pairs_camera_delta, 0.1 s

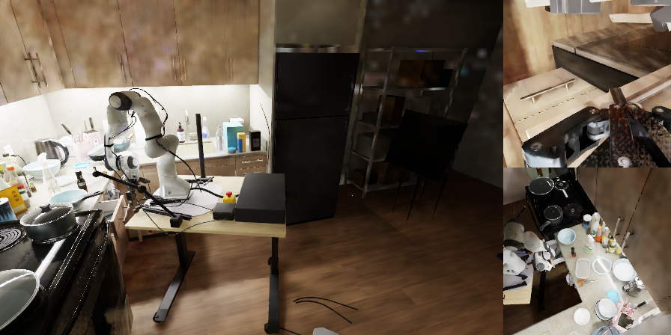R -794 247 1635, 6 99 -16, 13 -17 -98, 0. Camera 792, 0 -92 -39

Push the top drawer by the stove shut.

position x=-65 y=+19 z=-5 rotation rx=+1.4 ry=+2.4 rz=+11.6 grip=-1
